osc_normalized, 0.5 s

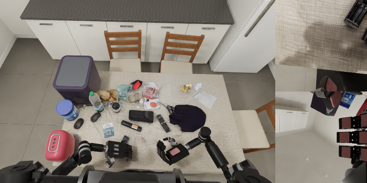R 299 -191 206, 39 83 -41, -47 56 68, 44, tips -25 92 159, -30 137 164, -37 157 139, -34 178 115. L 170 157 78, -82 -27 -50, -57 37 73, 110, tips -31 -93 163, 37 -210 207, 34 -233 179, 34 -253 149. Camera 79 -17 1371, 47 1 -88, 3 -100 0

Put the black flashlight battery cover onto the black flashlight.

[0.000, 0.000, 0.000, 0.000, 0.000, 0.000, 0.26, 0.000, 0.000, 0.000, 0.000, 0.000, 0.000, 0.000, 0.000, 0.000, 0.000, 0.000, 0.000, -0.173, 0.057, -0.001, -0.005, -0.009, 0.185, -0.81, 0.000, 0.000, 0.000, 0.000, 0.000, 0.000, 0.000, 0.000, 0.000, 0.000, 0.000, 0.000]
